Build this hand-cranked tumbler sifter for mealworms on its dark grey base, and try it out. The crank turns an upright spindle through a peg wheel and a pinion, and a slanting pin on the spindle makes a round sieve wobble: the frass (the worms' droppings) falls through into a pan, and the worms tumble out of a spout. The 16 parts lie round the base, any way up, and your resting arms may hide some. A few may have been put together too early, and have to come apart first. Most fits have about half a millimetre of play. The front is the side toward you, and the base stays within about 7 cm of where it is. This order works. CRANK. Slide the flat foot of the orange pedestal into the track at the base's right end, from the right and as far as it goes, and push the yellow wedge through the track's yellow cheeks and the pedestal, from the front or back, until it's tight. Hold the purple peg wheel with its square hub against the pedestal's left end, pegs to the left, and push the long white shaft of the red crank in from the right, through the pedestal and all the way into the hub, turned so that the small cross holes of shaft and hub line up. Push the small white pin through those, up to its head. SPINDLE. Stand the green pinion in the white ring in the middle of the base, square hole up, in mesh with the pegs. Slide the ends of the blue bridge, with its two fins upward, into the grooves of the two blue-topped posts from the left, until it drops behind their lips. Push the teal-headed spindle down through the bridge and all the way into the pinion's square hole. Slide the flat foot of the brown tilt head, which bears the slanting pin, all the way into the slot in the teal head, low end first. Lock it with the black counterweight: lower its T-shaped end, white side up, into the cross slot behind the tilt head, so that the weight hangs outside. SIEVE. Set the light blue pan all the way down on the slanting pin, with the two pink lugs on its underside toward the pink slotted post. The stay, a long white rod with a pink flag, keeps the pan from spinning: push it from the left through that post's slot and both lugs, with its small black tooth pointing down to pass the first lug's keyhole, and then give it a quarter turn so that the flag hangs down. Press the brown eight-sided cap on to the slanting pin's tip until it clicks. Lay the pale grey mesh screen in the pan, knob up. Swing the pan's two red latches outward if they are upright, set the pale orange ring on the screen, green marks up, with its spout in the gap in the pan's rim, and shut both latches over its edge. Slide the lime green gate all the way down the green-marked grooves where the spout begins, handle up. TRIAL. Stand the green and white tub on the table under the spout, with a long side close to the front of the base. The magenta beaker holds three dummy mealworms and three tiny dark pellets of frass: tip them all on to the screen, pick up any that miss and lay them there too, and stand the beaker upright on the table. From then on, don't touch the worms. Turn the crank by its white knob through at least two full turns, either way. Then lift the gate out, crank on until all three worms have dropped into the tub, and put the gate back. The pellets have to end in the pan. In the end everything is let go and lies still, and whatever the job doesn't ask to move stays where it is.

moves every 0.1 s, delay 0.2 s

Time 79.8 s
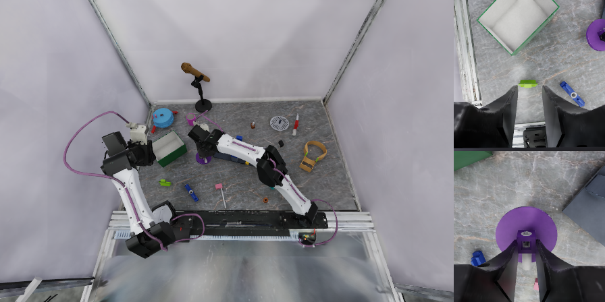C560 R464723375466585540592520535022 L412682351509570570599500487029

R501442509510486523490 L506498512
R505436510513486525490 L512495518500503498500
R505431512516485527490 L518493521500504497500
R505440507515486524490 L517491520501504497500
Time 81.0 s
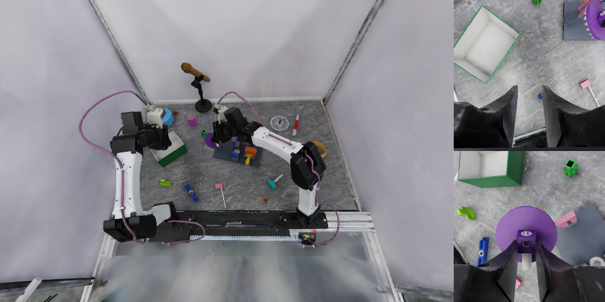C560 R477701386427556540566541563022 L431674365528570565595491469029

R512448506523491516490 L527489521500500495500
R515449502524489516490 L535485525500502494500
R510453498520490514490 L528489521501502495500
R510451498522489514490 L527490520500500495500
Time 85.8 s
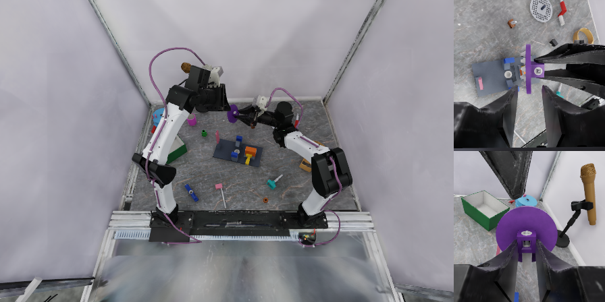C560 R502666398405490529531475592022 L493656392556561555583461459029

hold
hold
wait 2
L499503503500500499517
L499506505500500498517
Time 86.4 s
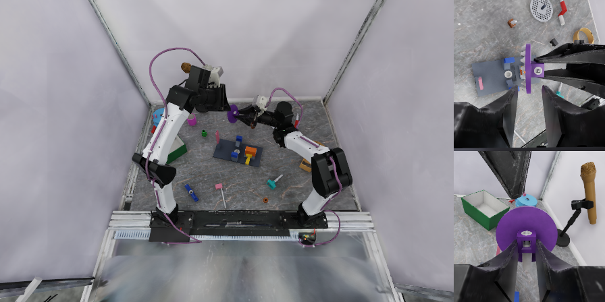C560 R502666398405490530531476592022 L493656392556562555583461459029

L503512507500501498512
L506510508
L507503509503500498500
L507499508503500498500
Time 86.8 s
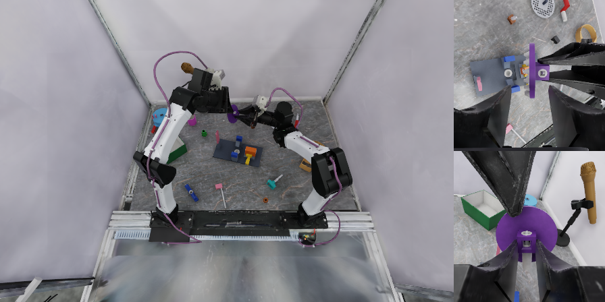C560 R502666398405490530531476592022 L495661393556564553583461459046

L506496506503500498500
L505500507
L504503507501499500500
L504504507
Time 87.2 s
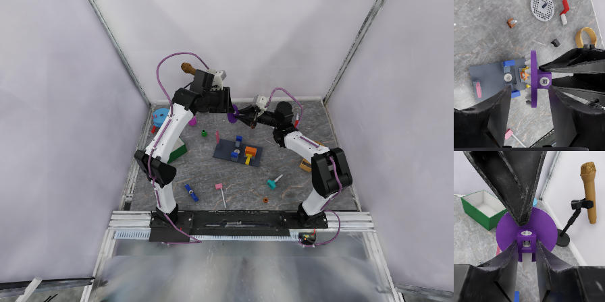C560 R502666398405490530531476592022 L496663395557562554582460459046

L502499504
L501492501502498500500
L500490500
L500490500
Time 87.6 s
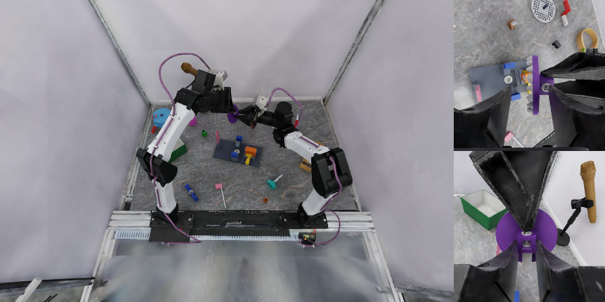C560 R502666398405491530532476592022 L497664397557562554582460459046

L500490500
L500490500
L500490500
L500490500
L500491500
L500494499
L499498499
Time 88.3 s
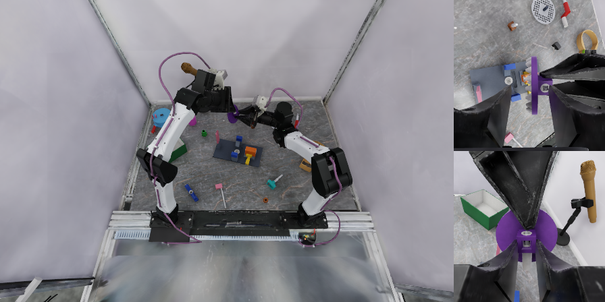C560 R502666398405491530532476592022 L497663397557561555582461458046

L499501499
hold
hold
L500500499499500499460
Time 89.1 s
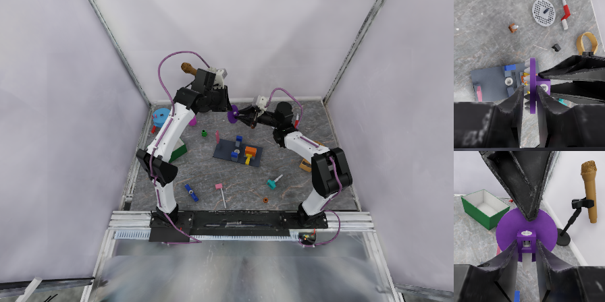C560 R502666398405491530531476592022 L497662397556561556583462459014

L501500499500501499486
hold
hold
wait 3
L499500498
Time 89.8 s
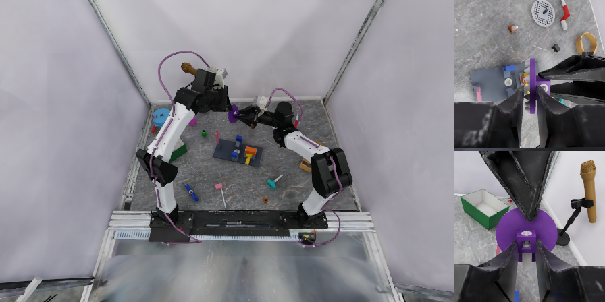C560 R502666398405491530531476592022 L497662397556561556583461459014

L498500498
L498500498
L499500497
L499500497
L499500497
L499500498
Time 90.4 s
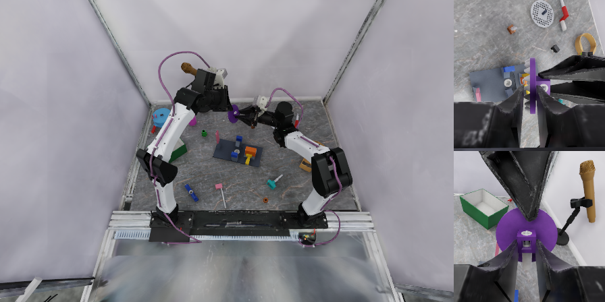C560 R503667398405491530532476592022 L497662397557560556582461459014

L499500498
L499500498
L499500498
L500500498
L500500498
L500500498
L499500498
L499500498
L499500498
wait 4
R500499501500501500514
R501499501500501500513
R501499501500501500512
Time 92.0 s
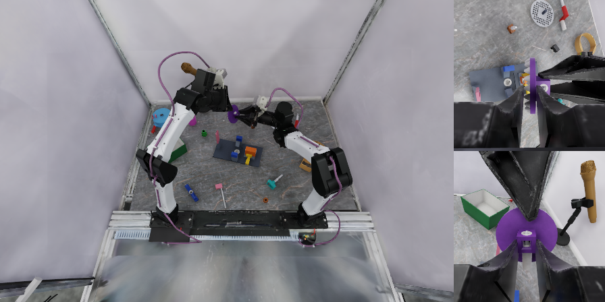C560 R502666398405491530531476592022 L497662397557560556582461459014

L500498503
L500497503
L500497503
L500497503
R502505502499500500500 L500497503
R503511502498500500500 L500497503
R505514502 L500497503
R505518501 L500498503
R506522501496499500500 L500498503
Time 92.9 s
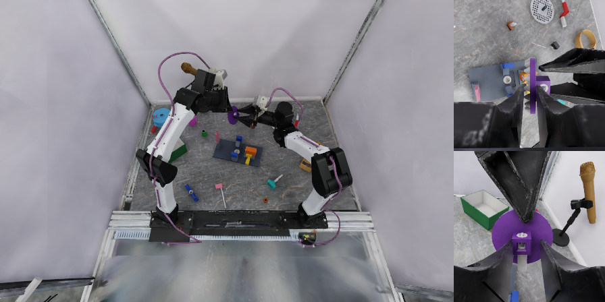C560 R502666398405490530531476592034 L497663396557562554582460459014

R507526501495499500500 L500498502
R508528501495499499500 L500498502
R508531502494500498500 L500499502
R509533502493500497500 L500499502
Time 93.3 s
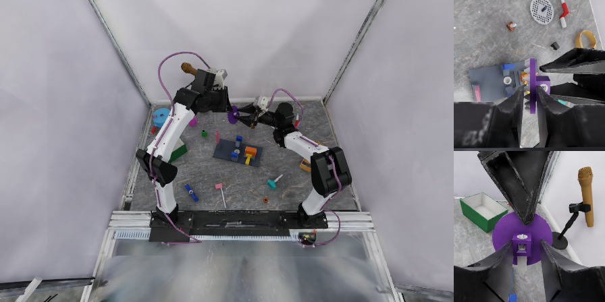C560 R502665398405487529531474591034 L497663396557561555582460459014

R508533502494500497500
R508533503494500496500
R507532503494500496500
R506531502493500496500
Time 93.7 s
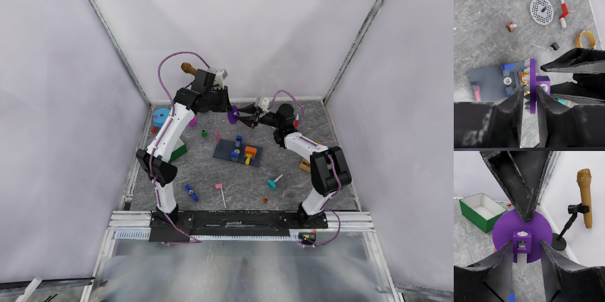C560 R503665398405486528531473591034 L497662396557561555582461459014

R506530502493500496500
R505530502493500497500
R504527501494500497500
R501519499496500498500
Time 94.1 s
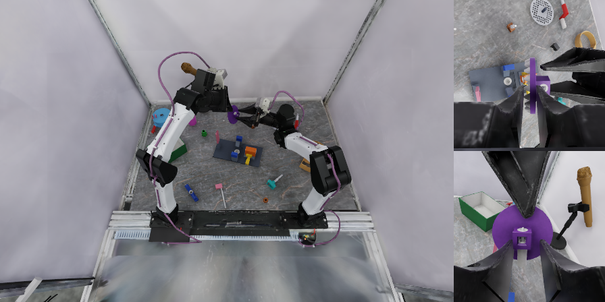C560 R504667398405487529531473591034 L497662397557561555582461459014

R498506497
R497498496
R497496496
R498496497
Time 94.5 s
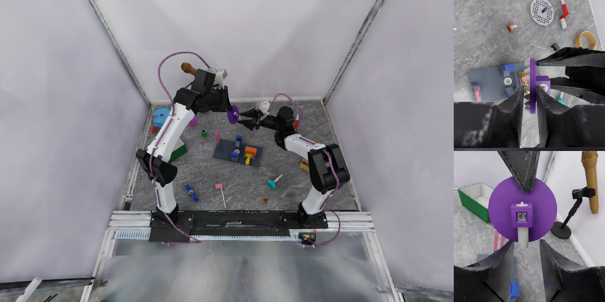C560 R506675400405491531532477592034 L497662397557561555582461459014

R499496497
R499496498
R499497498
R499497498
R500497498
R499497498
R499497498
R500497498
R500497498
R500497498
R499498499
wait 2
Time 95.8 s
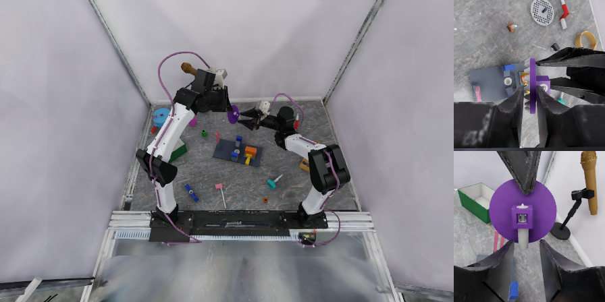C560 R506674399405490531532476592034 L497662397557561555582461459014

hold
R497502499500499502500
R495502498500498503500
R494503497501497505500
R494505497501497506500
R497508500499498505500
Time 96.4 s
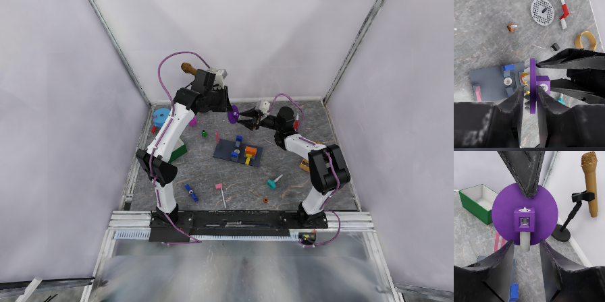C560 R505673398405489529531476592034 L497662397557561555582461459014

R499510503498499503500
R500509504
R500508504
R501510504
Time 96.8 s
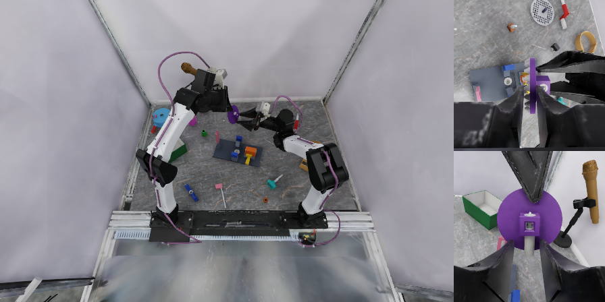C560 R504672397405485527530475592034 L497662397557561555582461459014

R501510505
R501510505
R501510505497501500500
R501508503
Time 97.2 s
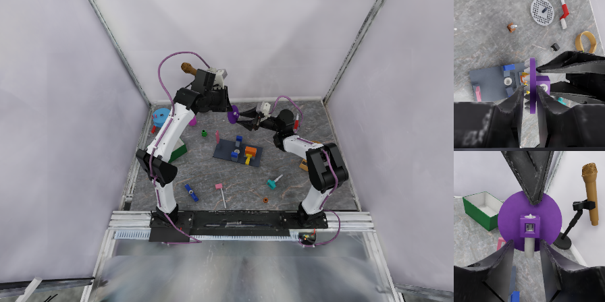C560 R504672397405484527530475592034 L497662397557561555582461459014

R501505502
R501504502 L502499499
R500503502 L502499499
R500503501 L502499499
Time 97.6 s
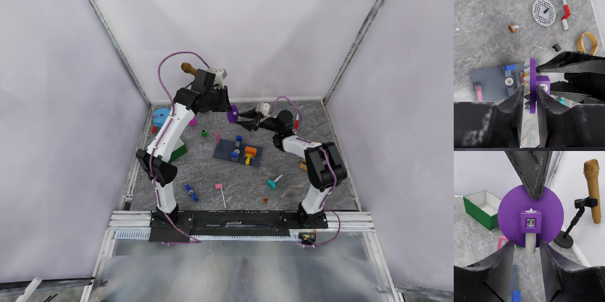C560 R504673398405484527530476592034 L497662397556561556583462459014

R500502501 L501499499
R501502501
R501502501 L501499499
R500502501 L502499499
R500502501 L502499499
L502499499
R500501501
R500501501
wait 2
L502499499
hold
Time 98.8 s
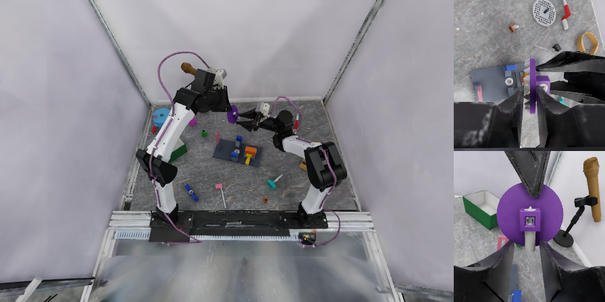C560 R504674398405484527530477592034 L496663397556561556583461459014

hold
L501499499
R500500500500500500466
R500500500500500500466
R500500499501499500479 L502499500
R500499499501499500490 L501498501
R500499499501499500490 L501498501
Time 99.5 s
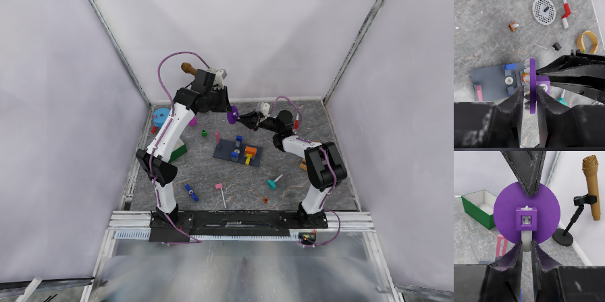C560 R504674398405485528531478592011 L496663397556562555583461459014

R499499498501499500490 L501498501
L501498501
L501498501
L501498501
L501498501
L501498501
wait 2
R502503501
R504505502499500500490
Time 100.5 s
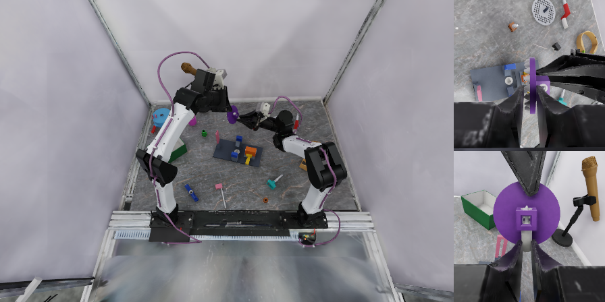C560 R504674398405484528531477592011 L496662397556561555583461459014

R505507503
R505509503498501500490
R506512503
R507514503
R507516503497501499490
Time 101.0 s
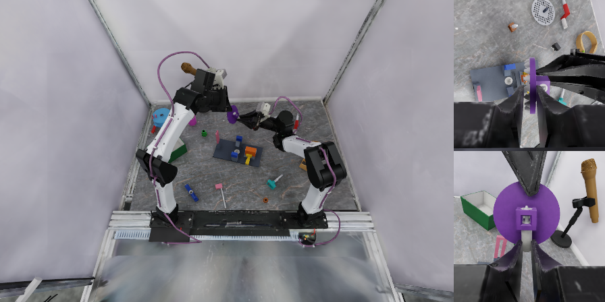C560 R504674398405483528531476592011 L497662396556561555582461459014

R507518504496501499490
R508520504496501499490
R508520504495501499490 L499498501
R509522504495501499490 L499498501
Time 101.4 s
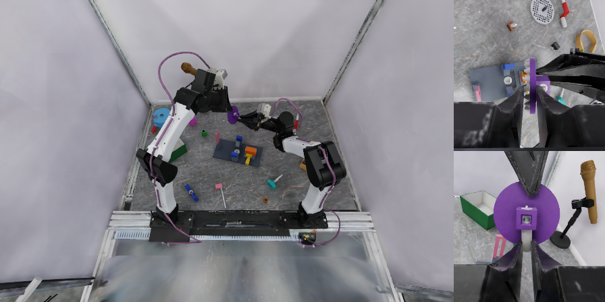C560 R505674398405482527531474591011 L497663396557562555582461459014

R509525505493501498490 L498498501
R509526505493501498490 L498498501
R510529506492502497490 L498498501
R511531506492502497490 L498498501
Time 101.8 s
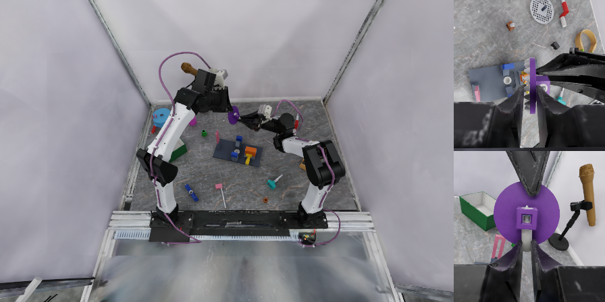C560 R505674398406480526531472591011 L497663396557562554582461458014

R511533506491502497490 L497498501
R509533506490501497490 L497498501
R507532505489501496490 L497498501
R506531505489501496490 L497498501
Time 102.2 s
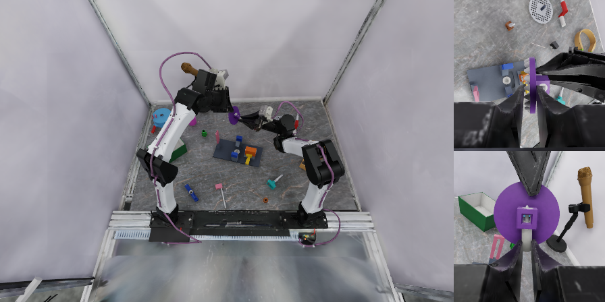C560 R506674398406478525531470590011 L498663396558561554582461458014

R507531505489501496490 L497498501
R507531505489501496490 L497498501
R507531505488501496490 L497499501
R507532505488501495490 L497499501
R507532505488501495490 L498499501
R506532505488501496490 L498499501
R506531505489501496490 L497498501
R506533505491505496490 L498498501
R505534506493510495490 L498498501
R506535506493513495490 L498498501
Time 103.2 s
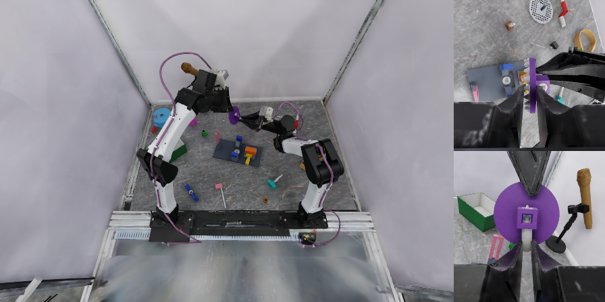C560 R506674398406478525531469590011 L498663396557562554582460458014

R506535506493515494490 L498497501
R507534507490513495490 L498495501
R507534507488511496490 L498495501
R506533507487505498490 L498495501
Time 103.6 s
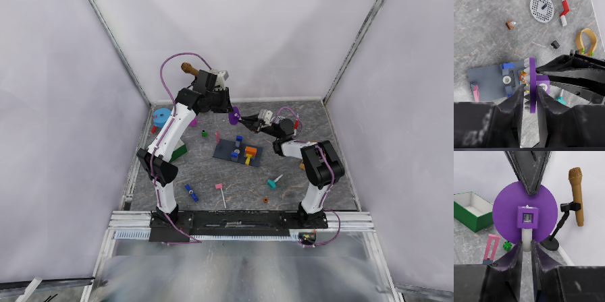C560 R507675398409476533540467586011 L498664396557562554582461459014

R503520504491500501490 L502497499
R503503505497494504490 L505509495497502502490
R502492502501489505490 L505522495493502505490
R502482501503485505490 L503527495492502505490
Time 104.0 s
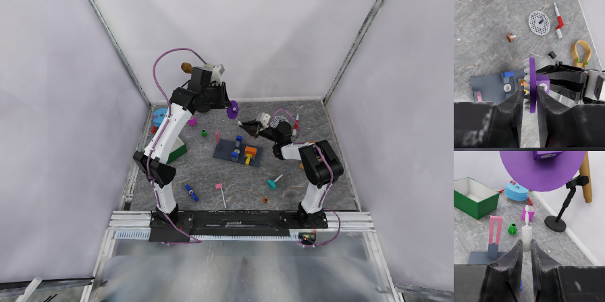C560 R508688399409485539542478588011 L496656398558555560581460457014

R501473501506483504490 L503526496492502505490
R500470499506482501490 L503524497493501505490
R500473497505482499490 L503522498494501504490
R502479497503486497490 L503516499495501503490
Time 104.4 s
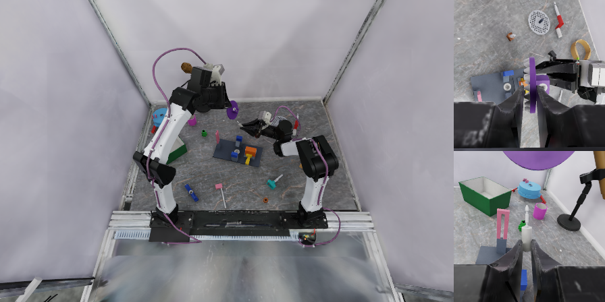C560 R508690400405485528531483594011 L496657397558556559582460458014

R504486498500490496490 L500508500
R505491499499496497490 L499502500
R505489501501500500490
R505486502505505503490 L499497501
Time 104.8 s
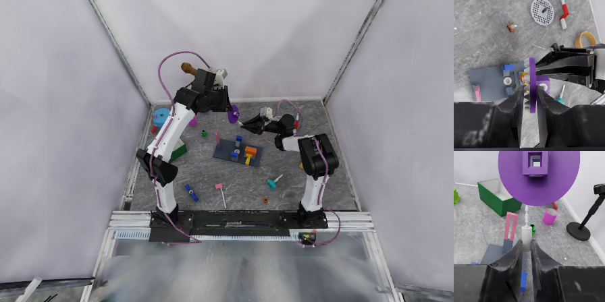C560 R508688398402487515517482597011 L497662396556561555583461459014

R504485503509508506490 L499497501
R506485503514512507490 L499497501
R507484505517515508490 L500497501
R506483506515512507490 L500497501
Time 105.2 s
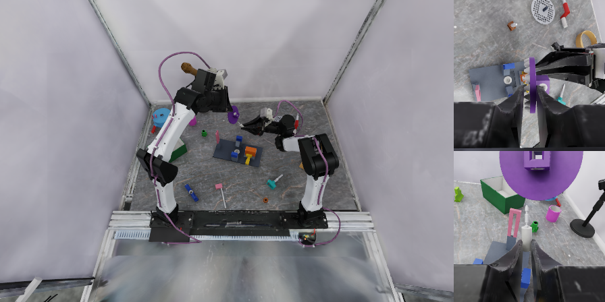C560 R509690398402487516518483597011 L497663396556562555583461460014

R505481508513510505490 L499497501
R503481507511507504490 L500497501
R502485506508505503490 L500497501
R501486505507505503490 L500497501
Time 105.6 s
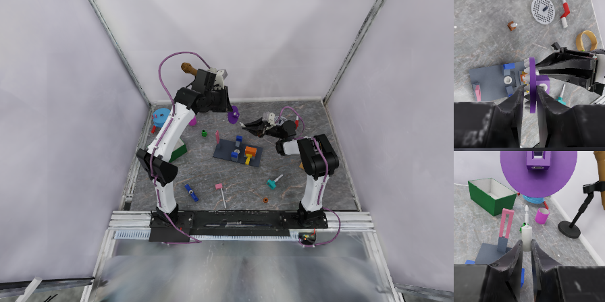C560 R511689398404483522526476593011 L497663396556562555583461459014

R501488504506504503490 L500497501
R501489503505504502490 L500497501
R500492501503502501490 L500497500
R499495500 L500498500
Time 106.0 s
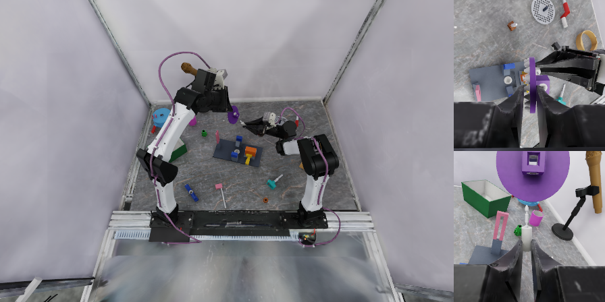C560 R511687399405480524529472591011 L497663396556562555583461459014

R499495499
R499496498
R500496498
R500496499
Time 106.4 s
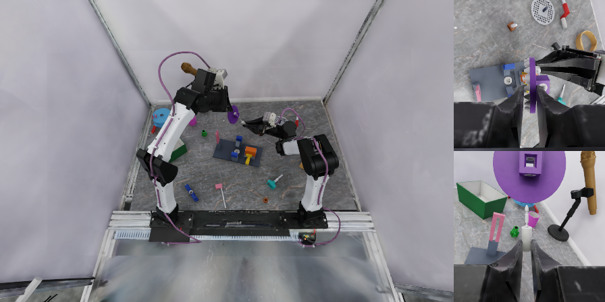C560 R511686400406479526531471590011 L497662396556562555583461459014

R500496499
R500497499
hold
hold
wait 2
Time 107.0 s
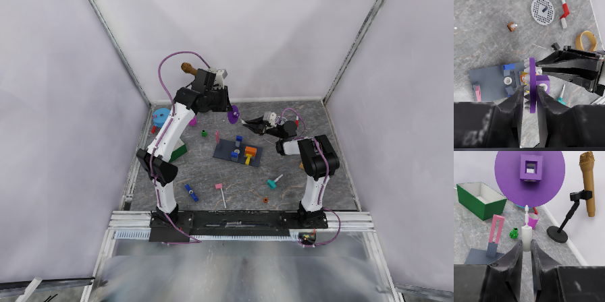C560 R511685399406479526531470590011 L497662397556561555582461459014

hold
hold
hold
R505500498499499500490
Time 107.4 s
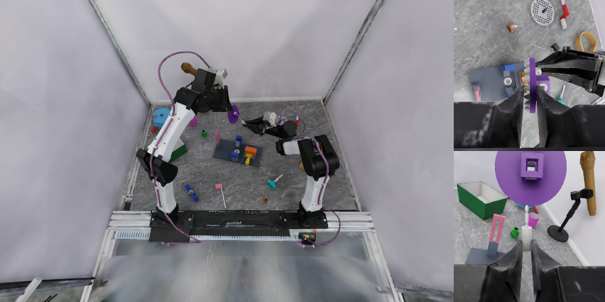C560 R511685399406479526531471590011 L497662397557561555582461459014

R509499496498499500490
R512500492496499500490
R513500488495499501490
R508503483489500502490
R502505480483500503490
R494507477478501504490
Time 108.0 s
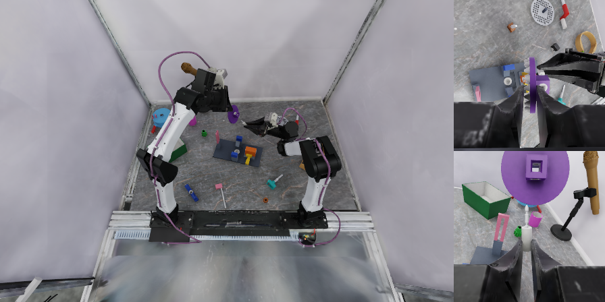C560 R513685397405480525530473592011 L497662397556561555582461459014

R490506477474502505490
R486509477471503504490
R486512478469504504490
R488516481467505502490
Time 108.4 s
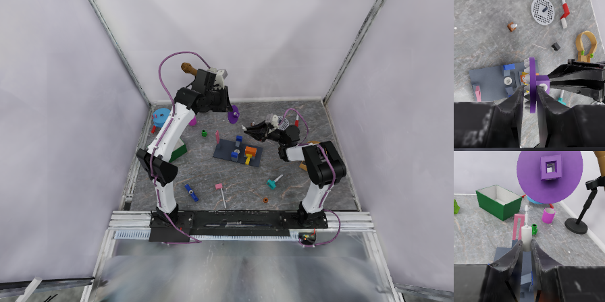C560 R511686389406482527529490595011 L497663397556561555582461459014

R489519482466506502490
R491521482466507500490
R492523481466508499490
R494525481466509498490
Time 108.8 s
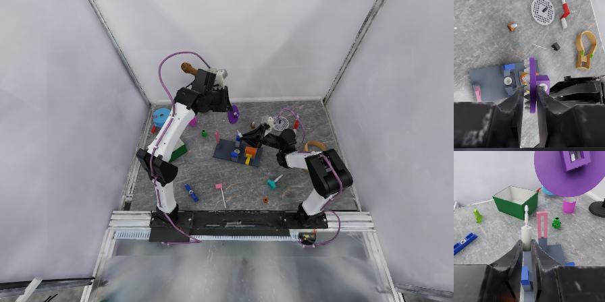C560 R507689381406488533531515594011 L497663397556561555582461459014

R495526481466509498490
R497529481466510496490
R498531481466510495490
R500532480467511494490
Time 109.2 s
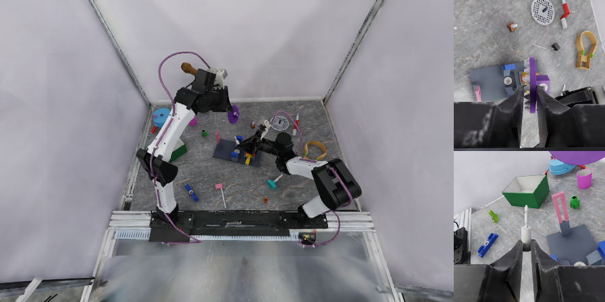C560 R504694374408500540536540584011 L497663397556561555582461459014

R501533479468511493490
R504535478468512492490
R505536477468512491490
R506530479470513490490
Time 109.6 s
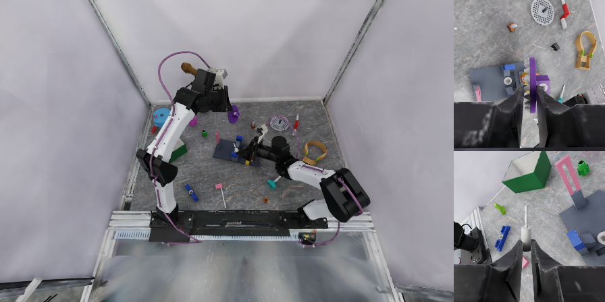C560 R503701366412516544544559567011 L497662396557561555582461459014

R505525481472514490490
R507525481474515489490
R508523482475515488490
R510521483477516487490
